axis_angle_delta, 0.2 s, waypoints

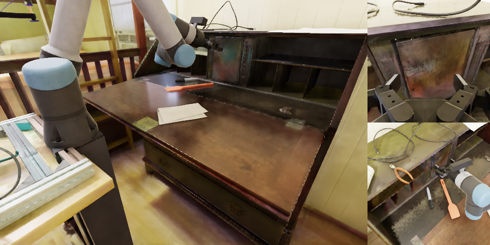R 680 -56 170, 89 -22 -40, -26 -96 -4, 85. Camera -102 -600 272, 63 61 -48, 69 -72 -1

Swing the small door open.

position: -0.5 1.1 -1.3; rotation: -0.52 -0.82 0.25 6.4
